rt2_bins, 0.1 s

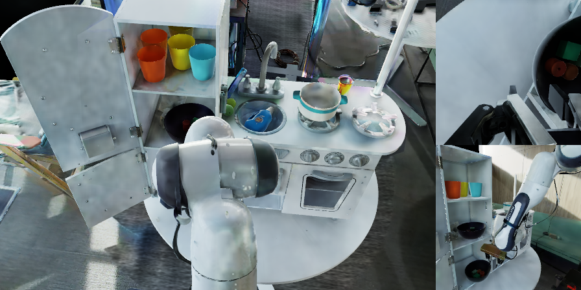R 517 169 201, 15 9 -98, 85 50 17, 40. Camera -204 -18 1320, 65 12 -75, 19 -98 1

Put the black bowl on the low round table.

0 130 129 127 128 128 128 141
